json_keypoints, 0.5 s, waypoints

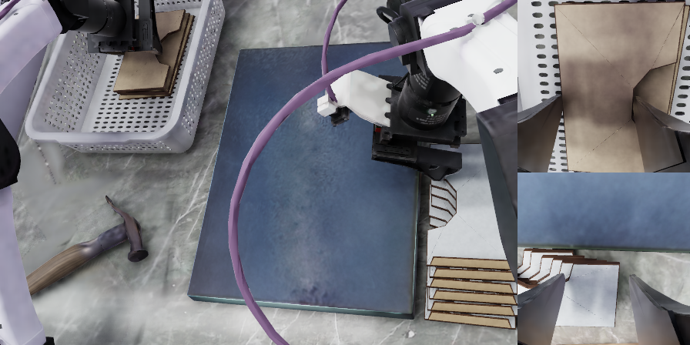R 347 -161 53, -1 31 -95, 100 0 -1, 62. L 576 328 40, 56 3 -83, -2 -100 -5, 67. Camera -19 -189 717, 43 33 -84, 13 -95 -30
{"right": {"points": [348.1, -197.4, 167.0, 306.5, -160.7, 53.0, 388.3, -160.8, 52.5]}, "left": {"points": [508.4, 323.7, 139.7, 575.0, 284.4, 38.1, 576.6, 371.1, 42.8]}}

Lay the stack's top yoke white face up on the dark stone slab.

{"right": {"points": [348.4, -198.1, 149.9, 305.8, -162.2, 36.0, 388.0, -162.8, 34.7]}, "left": {"points": [508.3, 323.4, 139.5, 575.4, 304.7, 39.1, 576.2, 350.9, 41.7]}}
